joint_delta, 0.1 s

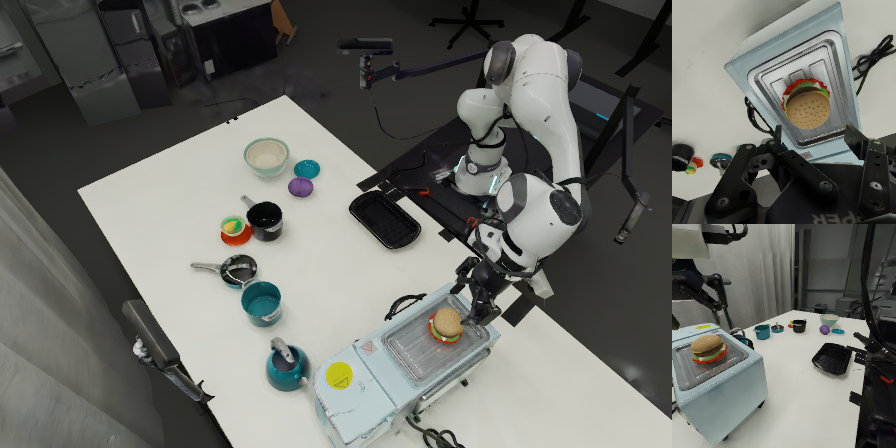R joints 38 21 -5 -88 -21 117 78, 630 336 304, 31 -19 -93, 57 82 3, 76. Camera 1163 501 1219, -42 -45 -79, -73 68 0

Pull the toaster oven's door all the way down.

R432499504550665437474458
